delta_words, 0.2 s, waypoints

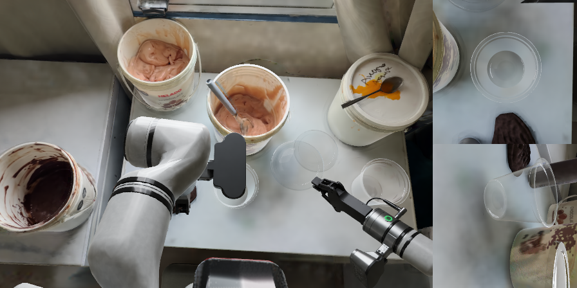R 234 759 159, -56 54 63, -35 -84 41, 10. L -61 676 119, 0 100 0, -3 0 -100, 33. Camera 907, 0 95 32, 100 0 0

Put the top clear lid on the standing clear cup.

R left 54 up 8 near 24 ccw 16 tipright 2 close 6 L right 0 tipaway 0 close 1
